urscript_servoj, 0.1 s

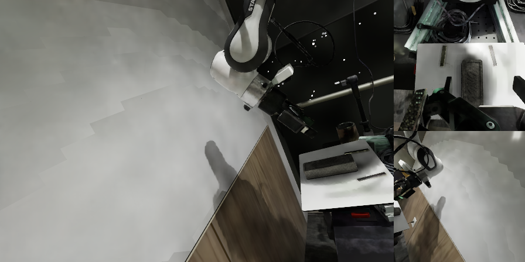R joints 2 0 2 -140 -1 108 0, 320 28 194, -54 -4 -84, -9 100 1, 88. Camera 247 609 428, 60 -78 -18, -76 -49 -43
servoj([0.0422, 0.0049, 0.0433, -2.4455, -0.0102, 1.8856, -0.0045])
rq_move(1)

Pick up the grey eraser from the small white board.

halt
